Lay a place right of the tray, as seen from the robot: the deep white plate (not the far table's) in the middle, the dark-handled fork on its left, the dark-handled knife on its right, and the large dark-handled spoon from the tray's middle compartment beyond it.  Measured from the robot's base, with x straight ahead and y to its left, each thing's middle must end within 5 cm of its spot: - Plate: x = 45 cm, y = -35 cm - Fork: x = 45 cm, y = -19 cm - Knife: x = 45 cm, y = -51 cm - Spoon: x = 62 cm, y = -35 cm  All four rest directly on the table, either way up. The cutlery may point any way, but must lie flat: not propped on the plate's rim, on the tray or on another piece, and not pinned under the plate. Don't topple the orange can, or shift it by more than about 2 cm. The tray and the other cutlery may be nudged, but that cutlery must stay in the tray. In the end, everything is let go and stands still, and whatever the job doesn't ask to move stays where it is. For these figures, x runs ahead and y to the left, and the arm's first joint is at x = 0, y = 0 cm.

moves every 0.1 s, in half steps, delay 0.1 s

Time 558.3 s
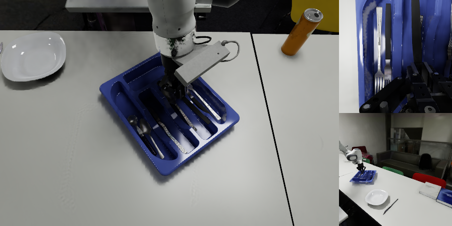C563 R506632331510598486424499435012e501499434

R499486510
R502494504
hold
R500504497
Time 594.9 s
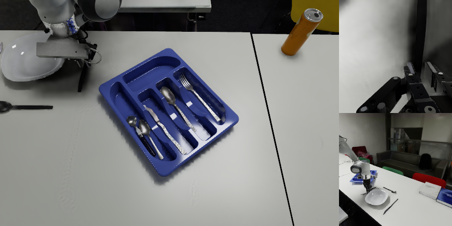C563 R424650372496600504400496500022e481500425

hold
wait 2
R499464501
R499428501
R500396506503500500518
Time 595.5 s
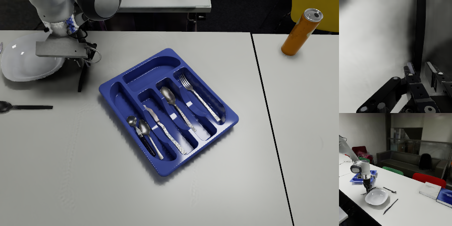C563 R424649372496600504400496500022e481499425

R513376509503502497518
R520372516503504494515
R524372522503504494506
R522376526504506493500
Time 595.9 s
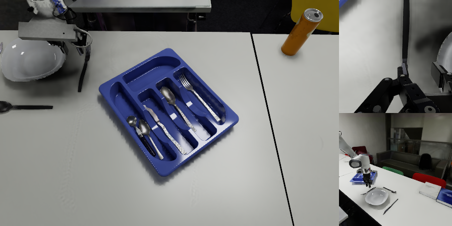C563 R421631371493600503400493498041e481490437

R522376526504506493500
R522412520502506491500
R525450512500506492500
R522480509501506493500
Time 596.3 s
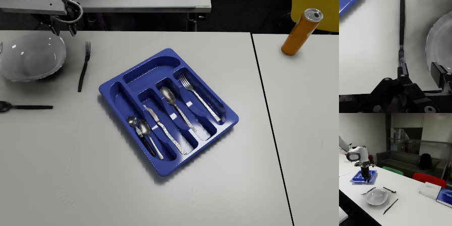C563 R422615374494600504400494498041e476481452

R512490505504504498500
R504490501504504501500
R500488497503504503500
R497488494
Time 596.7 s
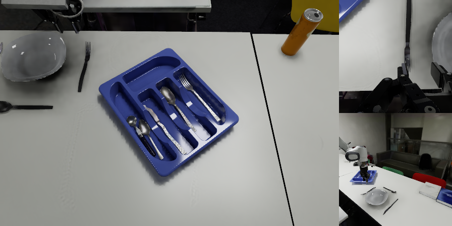C563 R424615375497600504400497498041e472479456

R497488494e507502498
R496490496
R496492496
R498496496
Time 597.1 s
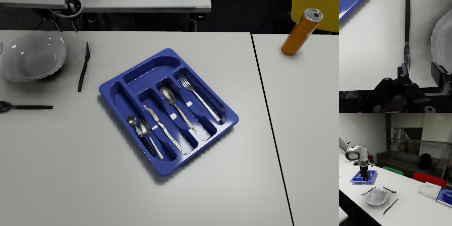C563 R424613375497600505400497500041e472479456

hold
hold
hold
hold
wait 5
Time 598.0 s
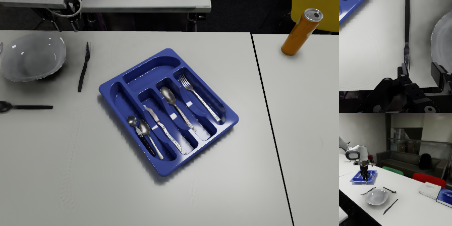C563 R424613375497600504400497500041e473479456

hold
hold
hold
hold
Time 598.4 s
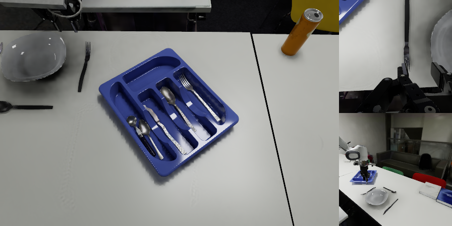C563 R424613375496600505400496500041e473479456

hold
hold
hold
hold
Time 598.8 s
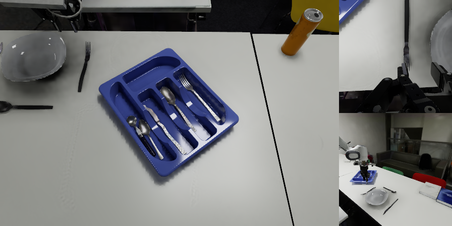C563 R424613375496600505400496500041e473479456

done
